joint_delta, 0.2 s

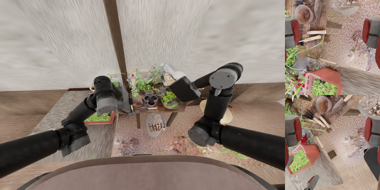R joints -49 115 -112 113 3 -127 -106, 507 -187 457, 40 36 -84, -54 -65 -54, 106. L joints -132 -114 151 -90 -13 112 10, 470 72 390, 35 -17 -92, -93 -14 -33, 106. Torso joints 294. Base. Camera 79 0 962, 68 -2 -73, -3 -100 0

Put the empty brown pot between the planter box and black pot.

B510498500
